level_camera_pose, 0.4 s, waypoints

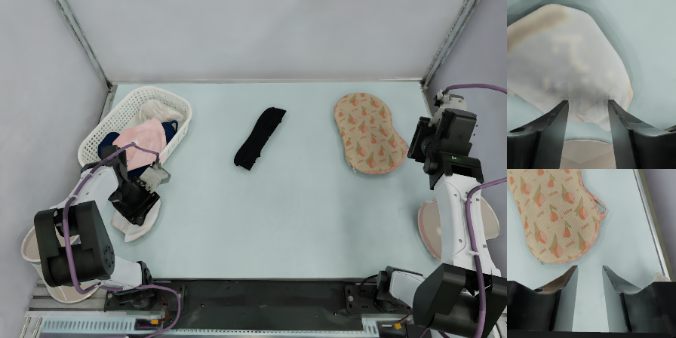R 401 746 498, 21 60 77, 97 0 -26, 28. L -354 920 395, 11 99 13, 74 0 -67, 43. Camera 963, -2 86 51, 100 2 0
R600687375521560577597500474028 L411730349511599513574500433043

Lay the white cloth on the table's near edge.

L411735349511599512574499433044
